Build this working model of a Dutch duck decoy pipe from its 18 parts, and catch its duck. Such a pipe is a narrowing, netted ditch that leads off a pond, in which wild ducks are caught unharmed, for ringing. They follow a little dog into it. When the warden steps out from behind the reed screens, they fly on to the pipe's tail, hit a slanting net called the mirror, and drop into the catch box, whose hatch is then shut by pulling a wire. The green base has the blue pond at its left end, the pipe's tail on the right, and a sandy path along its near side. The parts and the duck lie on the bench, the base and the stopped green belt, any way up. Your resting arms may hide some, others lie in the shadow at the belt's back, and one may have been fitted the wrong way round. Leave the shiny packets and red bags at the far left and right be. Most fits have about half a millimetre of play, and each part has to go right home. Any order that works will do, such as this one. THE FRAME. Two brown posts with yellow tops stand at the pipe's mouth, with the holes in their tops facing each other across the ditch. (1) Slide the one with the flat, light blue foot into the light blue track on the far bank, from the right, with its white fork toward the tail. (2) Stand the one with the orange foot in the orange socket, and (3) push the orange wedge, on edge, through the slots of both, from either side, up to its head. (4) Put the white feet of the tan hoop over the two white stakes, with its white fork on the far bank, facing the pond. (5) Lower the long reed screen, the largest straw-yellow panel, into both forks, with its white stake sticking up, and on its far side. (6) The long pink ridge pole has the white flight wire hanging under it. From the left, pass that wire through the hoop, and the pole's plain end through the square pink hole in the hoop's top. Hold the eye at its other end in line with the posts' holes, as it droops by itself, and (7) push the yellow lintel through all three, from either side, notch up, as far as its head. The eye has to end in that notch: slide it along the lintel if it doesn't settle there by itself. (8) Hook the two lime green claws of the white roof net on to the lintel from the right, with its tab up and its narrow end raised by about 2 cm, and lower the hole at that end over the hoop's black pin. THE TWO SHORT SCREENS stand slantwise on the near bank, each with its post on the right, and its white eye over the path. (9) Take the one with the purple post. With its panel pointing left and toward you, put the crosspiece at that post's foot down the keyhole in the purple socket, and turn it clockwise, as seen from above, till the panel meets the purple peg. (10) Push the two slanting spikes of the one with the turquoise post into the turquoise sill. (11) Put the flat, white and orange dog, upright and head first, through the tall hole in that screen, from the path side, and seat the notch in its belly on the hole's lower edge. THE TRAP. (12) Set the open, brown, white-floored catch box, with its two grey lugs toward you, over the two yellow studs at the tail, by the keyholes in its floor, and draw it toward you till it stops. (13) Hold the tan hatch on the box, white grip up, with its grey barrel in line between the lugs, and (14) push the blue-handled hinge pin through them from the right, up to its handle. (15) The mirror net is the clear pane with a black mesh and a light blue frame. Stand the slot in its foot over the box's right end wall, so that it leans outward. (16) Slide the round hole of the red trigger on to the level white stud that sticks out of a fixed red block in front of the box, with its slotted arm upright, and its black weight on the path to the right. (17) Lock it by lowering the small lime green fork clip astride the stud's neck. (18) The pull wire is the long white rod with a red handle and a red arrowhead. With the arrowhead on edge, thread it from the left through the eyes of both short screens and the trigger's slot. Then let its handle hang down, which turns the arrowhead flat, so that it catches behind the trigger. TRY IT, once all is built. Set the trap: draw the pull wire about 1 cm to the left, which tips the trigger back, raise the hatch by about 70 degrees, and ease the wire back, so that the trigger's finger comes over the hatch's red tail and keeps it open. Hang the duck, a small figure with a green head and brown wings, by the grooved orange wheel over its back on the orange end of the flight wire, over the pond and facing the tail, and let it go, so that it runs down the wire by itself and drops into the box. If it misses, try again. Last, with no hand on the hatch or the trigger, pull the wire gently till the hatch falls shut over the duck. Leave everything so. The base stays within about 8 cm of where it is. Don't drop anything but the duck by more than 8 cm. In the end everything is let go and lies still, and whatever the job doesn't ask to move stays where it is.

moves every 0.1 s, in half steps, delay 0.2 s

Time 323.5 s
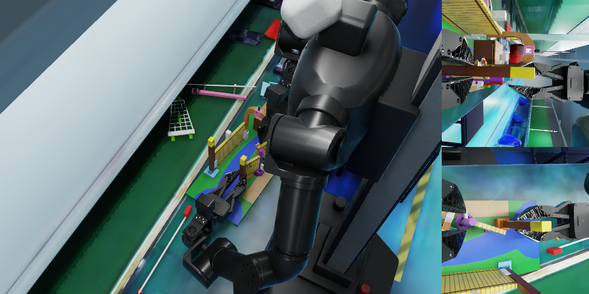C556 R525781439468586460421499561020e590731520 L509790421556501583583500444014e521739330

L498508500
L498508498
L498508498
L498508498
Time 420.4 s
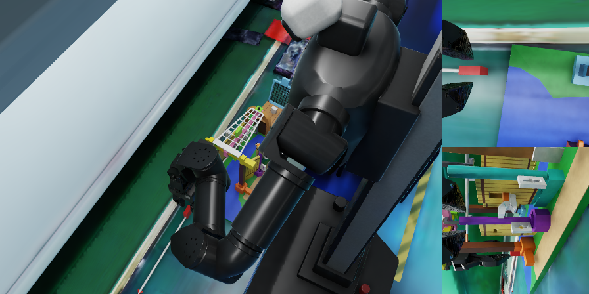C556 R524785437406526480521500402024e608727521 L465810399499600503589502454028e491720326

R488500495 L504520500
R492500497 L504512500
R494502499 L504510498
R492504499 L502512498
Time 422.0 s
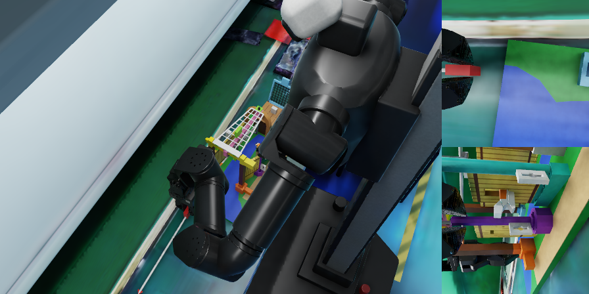C556 R519786436406526480521500402014e601729521 L465817399500600502589501454014e492723328

hold
R500500500500500500487 L500500498500500500492
R500500500500500500487 L500500498500500500492
R500500500500500500490 L500500500500500500493
R500500500500500500490 L500500500500500500493
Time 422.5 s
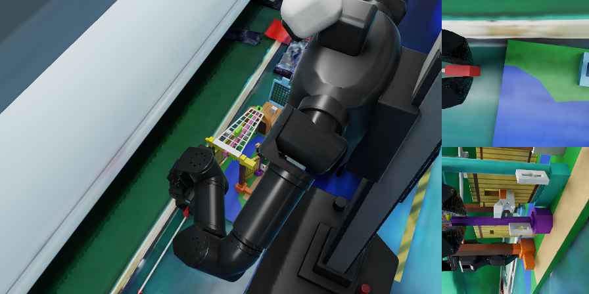C556 R519786436406526480521500402012e601729521 L465817399500600502589501454013e492723328

R500500500500500500490 L500500500500500500493
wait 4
L503470494500498498490
L503438490501496494490
L507414470503486484490
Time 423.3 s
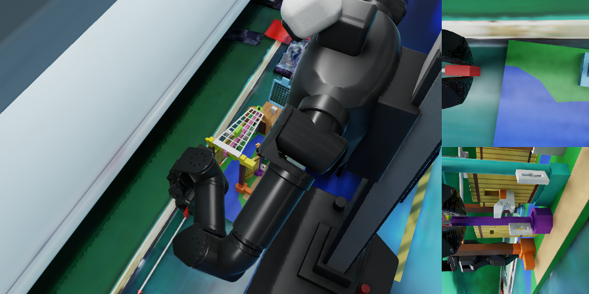C556 R519786436406526480521500402012e601729521 L466817398500600502589501454013e492722327

L512406451506480476490
L518410431502476474490
L525418426498476474490
L530444430494480475490
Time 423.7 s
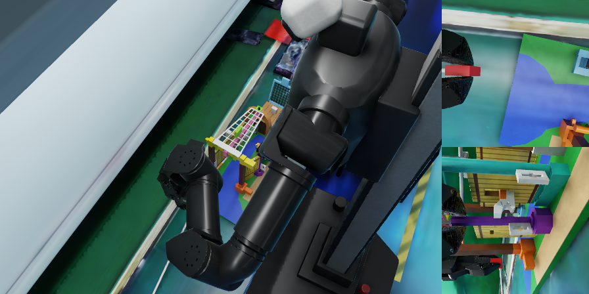C556 R519786436406526480521500402012e601729521 L470801391515599505592488464013e491712319

L530464436494482477490
L528480450496486482490
L518492451497482484490
L520502450498474478490e516470477
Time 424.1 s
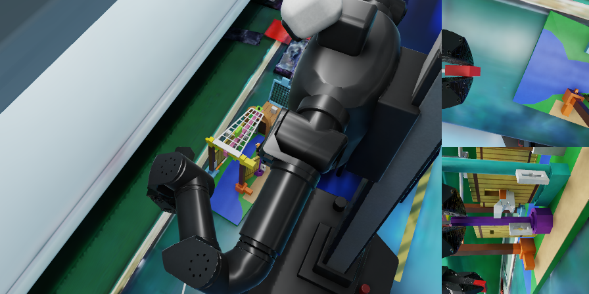C556 R519786436406526480521500402012e601729521 L478791378533594506592469477013e493701311

L511506449500470476490e516474481
L506510458504468476490
L495512463506468480490
L493512467506468482490
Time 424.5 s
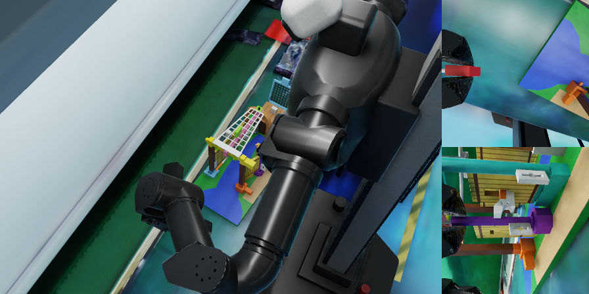C556 R519786436406526480521500402012e601729521 L482791370546587514589454493013e496694306

L492512471508466483490
L492512475510466483490
L492512479511466485490
L493510483513466485490
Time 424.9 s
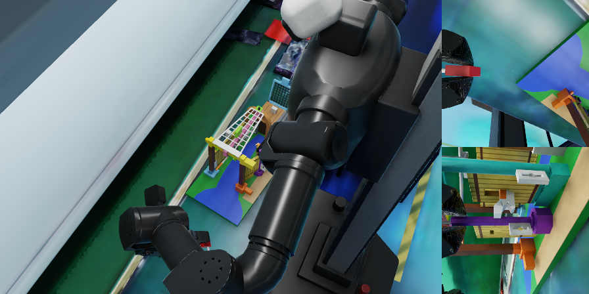C556 R519786436406526480521500402012e601729521 L481793365553579531581443509013e498692304

L493506487513464485490
L493506491513464487490
L492504495515464489490
L494502495515464491490
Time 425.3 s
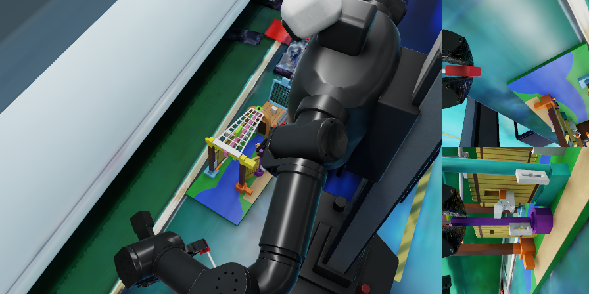C556 R519786436406526480521500402012e601729521 L480794363551570550571433521013e506697302

L494500495515462491490
L496498498515462491490
L496498498515464493490
L496498500515464493490
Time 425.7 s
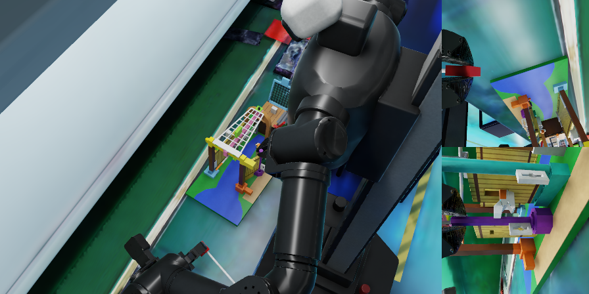C556 R519786436406526480521500402012e601729521 L479794362540560569560426531013e515703301

L496498500513462493490
L496500498513462493490
L496498498515464493490
L498498498515464491490
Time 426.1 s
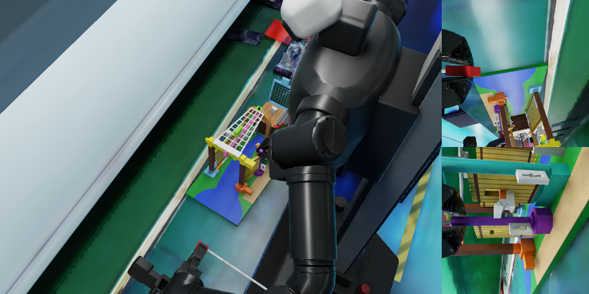C556 R519786436406526480521500402012e601729521 L478793363523551583547420537013e526708301

L498500500515462491490
L498500500515462491490
L498500498515464491490
L498500498513464493490
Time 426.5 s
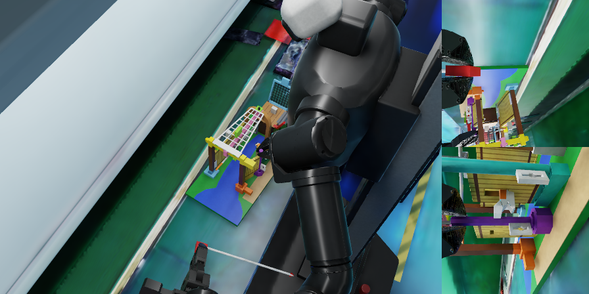C556 R519786436406526480521500402012e601729521 L477793363502541591533414538013e538714303

L500502498513464493490
L502500500515464491490
L502502500517464491490
L502506500517464493490
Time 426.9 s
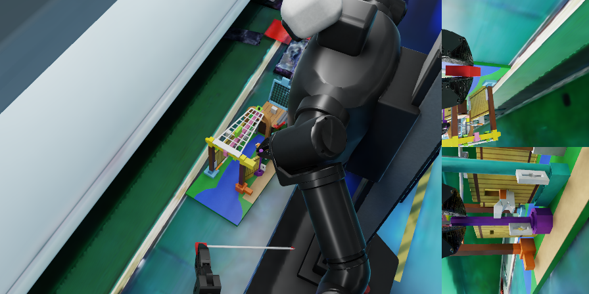C556 R519786436406526480521500402012e601729521 L476793362481533592519409536013e549718308

L504508502517464493490
L504508504516462495490
L506510505516462495490
L508512505516464495490
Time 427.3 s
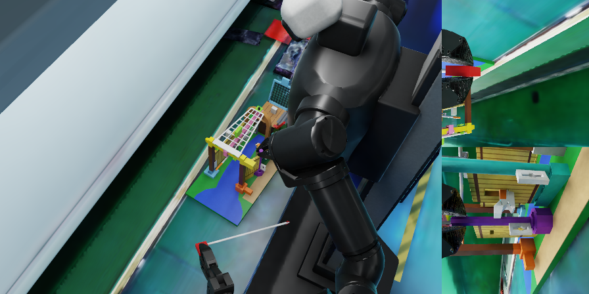C556 R519786436406526480521500402012e601729521 L477794363459524588506404529013e561723316

L509514507516464497490
L511516509518464500490
L515520511518466500490e539502540
L515520513516470499490e530496525
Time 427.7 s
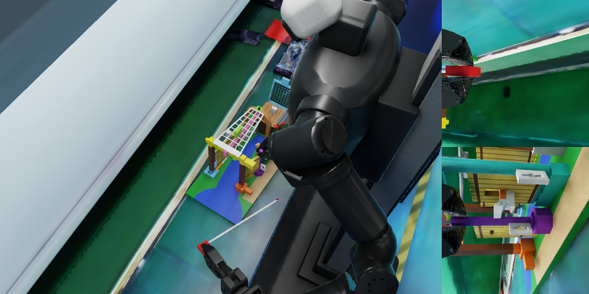C556 R519786436406526480521500402012e601729521 L478796363438516577498402518013e571726327

L521522514510480497490
L517516514508484499490
L509510509508486501490
L507510511508490501490e501494492
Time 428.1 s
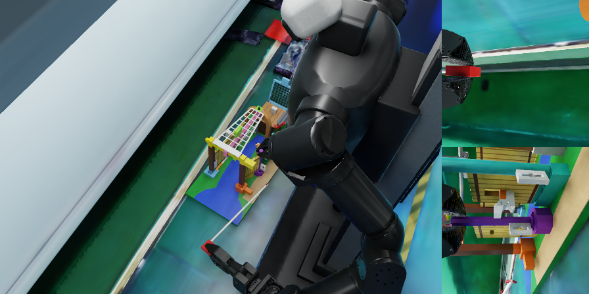C556 R519786436406526480521500402012e601729521 L480800365424509565496401509013e577727333

L505508508506490503490e498490482
L515512513504494500490
L513512513506492499490
L507508509506492499490
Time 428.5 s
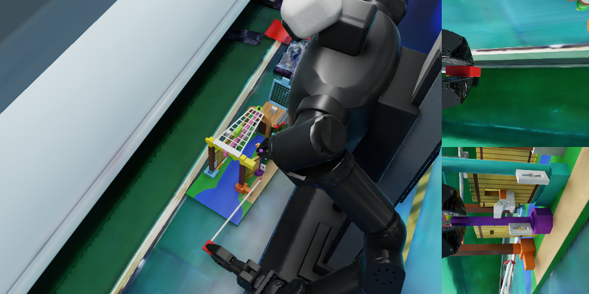C556 R519786436406526480521500402012e601729521 L481801365419505558497400505013e578726334

L503504506e495496488
L502502504e492494481
L505504507
L504502504
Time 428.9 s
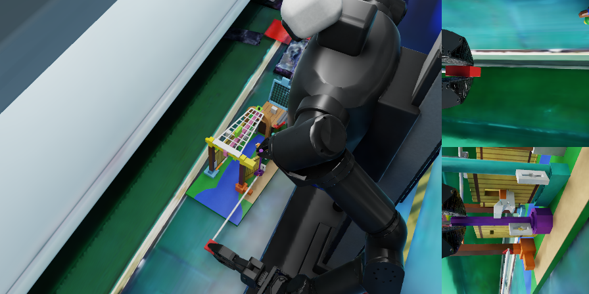C556 R519786436406526480521500402012e601729521 L482802366416504554496400502013e579726335

hold
hold
L503502512
L504506522
L506508529500502502490
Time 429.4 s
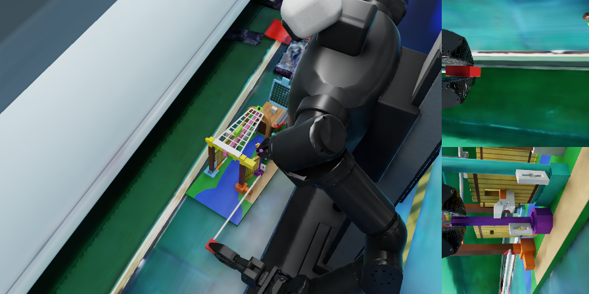C556 R519786436406526480521500402012e601729521 L482803367417504555496400502013e578726334

L502506526e488496481
L502506518e485492471
L511506517
L509506513
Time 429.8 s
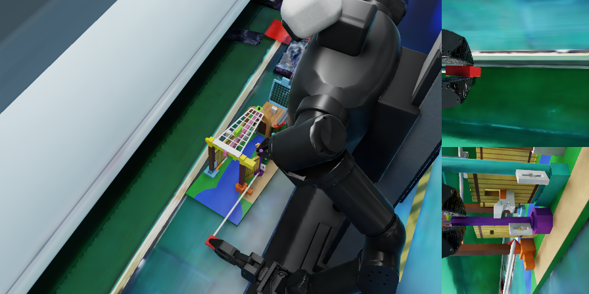C556 R519786436406526480521500402012e601729521 L482804370416503555498400502013e578727333

L503504510
L501504512e484494477
L501504514e481494470
L508506519
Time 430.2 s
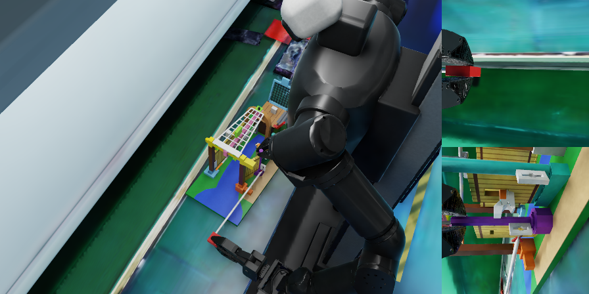C556 R519786436406526480521500402012e601729521 L483804372417503555497400502013e577726331

L507502515
L502500504
hold
hold
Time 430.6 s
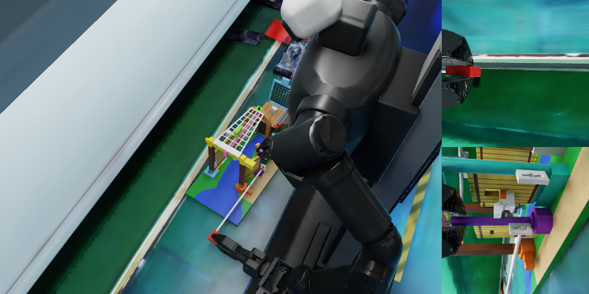C556 R519786436406526480521500402012e601729521 L484805374417504556497400502013e574725328

L500500504500502500490
hold
hold
Le491496487
Le491496487
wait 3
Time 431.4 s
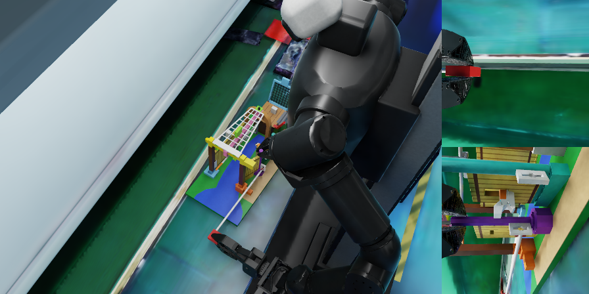C556 R519786436406526480521500402012e601729521 L484805375418504557497400502013e573725327

hold
L500500500502500498490
L504500502
L507500509
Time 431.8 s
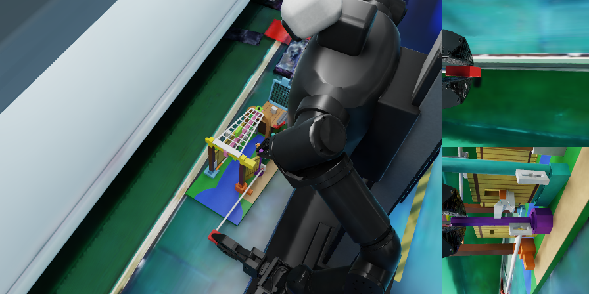C556 R519786436406526480521500402012e601729521 L484805375417504556497400502013e573725327

L507500511
L509500513e491494485
L509502511e487494483
L511500515
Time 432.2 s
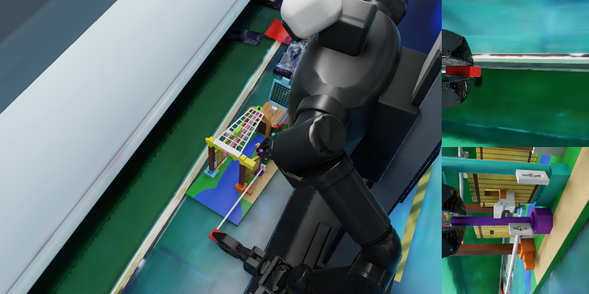C556 R519786436406526480521500402012e601729521 L485805376417504556496400501013e573725326

L509500515
L505500508
L504502504
Le493498491
